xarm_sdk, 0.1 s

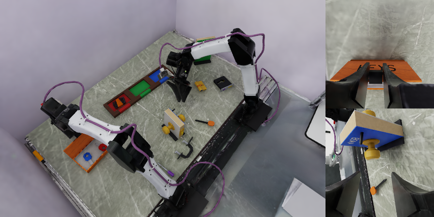R 277 -52 111, -29 86 -42, 58 -20 -79, 57. L 508 403 130, 54 5 -84, 9 -100 0, 24. Camera -47 446 939, 36 -41 -84, -75 -67 0
right.set_servo_cartesian([277.1, -52.0, 110.8, -118.3, -26.4, 31.8])
right.set_gripper_position(534)
left.set_servo_cartesian([507.8, 403.0, 130.4, 179.9, -32.9, 5.3])
left.set_gripper_position(226)

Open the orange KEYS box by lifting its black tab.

right.set_servo_cartesian([277.1, -52.0, 110.8, -118.4, -26.4, 31.8])
right.set_gripper_position(532)
left.set_servo_cartesian([505.2, 401.1, 123.8, 179.9, -28.5, 5.3])
left.set_gripper_position(203)
